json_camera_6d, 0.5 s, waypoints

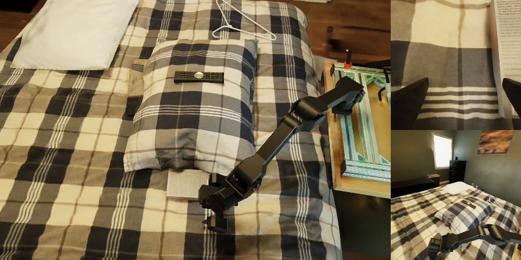R 34 260 1076, -54 47 70, 6 -81 59, 85. Camera 1084, 0 -60 -80
{"arm": {"position": [0.034, 0.260, 1.076], "rotation": [-0.840, -0.355, -0.410, 0.055, -0.808, 0.586], "gripper": 0.085}}

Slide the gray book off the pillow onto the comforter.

{"arm": {"position": [0.031, 0.217, 1.062], "rotation": [-0.861, -0.165, -0.481, -0.102, -0.871, 0.481], "gripper": 0.057}}
